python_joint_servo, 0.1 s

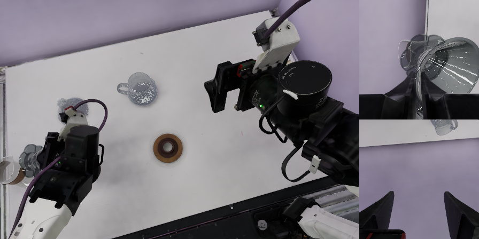R joints 27 72 84 -37 13 17, 340 -160 359, 90 21 -39, -15 97 17, 89. L joints -26 83 56 -30 -60 12, 326 315 188, 63 66 -41, 6 -57 -82, 5. Camera 138 -3 781, 31 -8 -95, -25 -97 0
right.servo_j([0.476, 1.251, 1.461, -0.650, 0.229, 0.296])
right.gripper.move(0.089)
left.servo_j([-0.457, 1.442, 0.986, -0.530, -1.046, 0.205])
left.gripper.move(0.005)

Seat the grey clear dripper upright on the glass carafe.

left.servo_j([-0.387, 1.425, 1.107, -0.754, -1.028, -0.042])
left.gripper.move(0.000)
